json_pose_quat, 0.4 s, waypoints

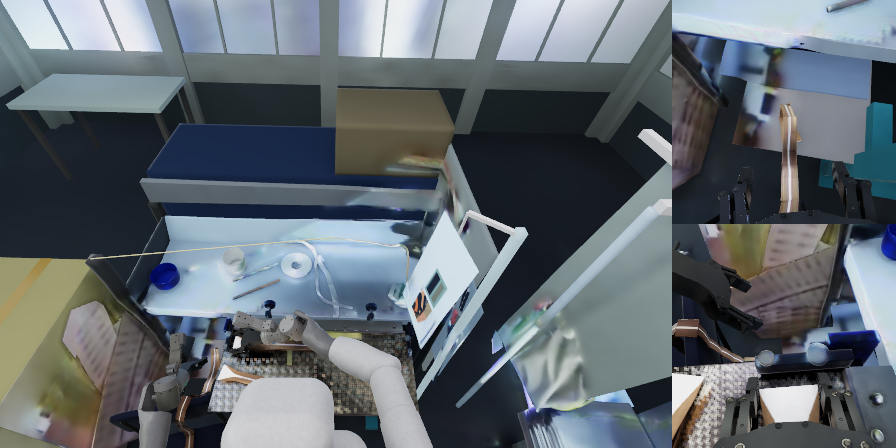R 430 285 17, 4 85 -52, 100 -4 0, 52. L 387 438 -43, 65 14 -75, 22 -98 0, 71. Camera -57 -58 1140, 69 -1 -72, 1 -100 2
{"right": {"position": [0.430, 0.285, 0.017], "rotation": [0.339, -0.629, -0.603, -0.355], "gripper": 0.052}, "left": {"position": [0.387, 0.438, -0.043], "rotation": [0.039, -0.929, -0.102, -0.353], "gripper": 0.071}}

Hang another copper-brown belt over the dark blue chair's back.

{"right": {"gripper": 0.009}, "left": {"rotation": [0.039, -0.929, -0.101, -0.353], "gripper": 0.072}}
